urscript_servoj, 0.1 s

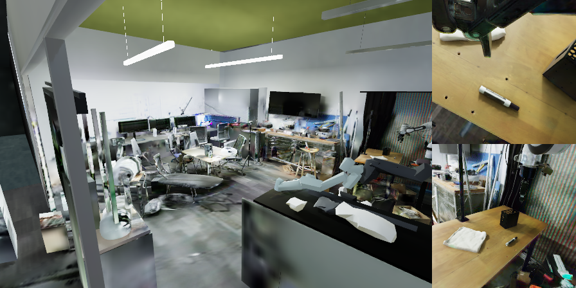R joints -2 -26 -9 -139 -12 120 -35, 425 -119 321, 9 -12 -99, 48 -87 15, 87. Camera -24 4896 1231, 71 -66 -25, -68 -73 0
servoj([-0.0357, -0.4563, -0.1614, -2.4336, -0.2146, 2.0974, -0.6101])
rq_move(1)

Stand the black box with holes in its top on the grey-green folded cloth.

servoj([0.0061, -0.1749, -0.3151, -2.2291, -0.1562, 2.1680, -1.0395])
